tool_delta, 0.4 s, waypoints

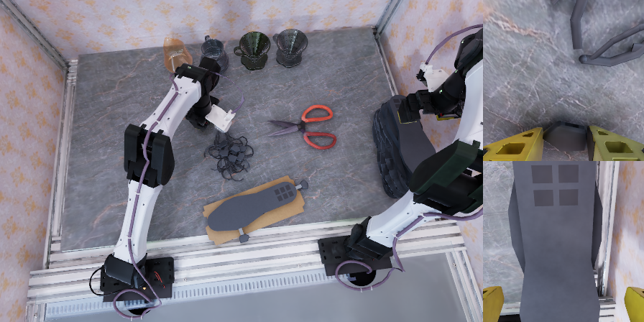R 456 678 350, 4 100 1, 100 -4 6, 80. L -132 866 439, -1 100 -1, -45 -1 -89, 28. Camera 878, -2 94 33, 100 2 0

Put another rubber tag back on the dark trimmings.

R500500500500500500501 L501499499499500500494
